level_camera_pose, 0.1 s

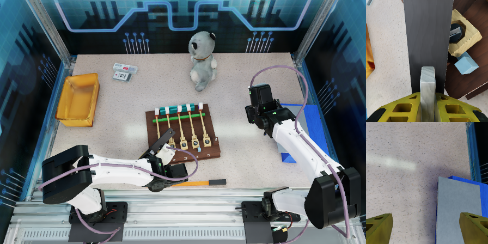R 295 783 505, 29 71 64, 91 -40 3, 61. L -133 881 354, -27 66 70, 66 66 -36, 10. Camera 956, 0 87 50, 100 0 0
R574696376529571564591460503061 L467720339473566570566566464010

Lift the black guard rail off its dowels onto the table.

R574696376529571564591460503060 L467717337472566570566566464000
